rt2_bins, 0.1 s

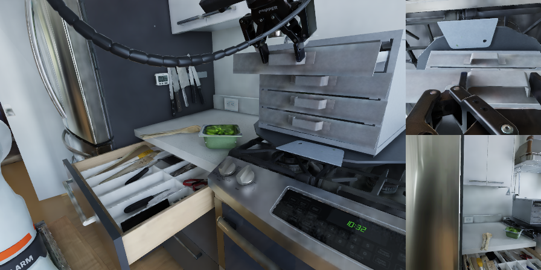R 508 -298 330, 44 -8 -89, 16 99 0, 75. Camera 60 -500 339, 66 67 -33, 69 -72 -7

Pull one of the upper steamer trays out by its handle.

0 125 128 128 128 128 128 81
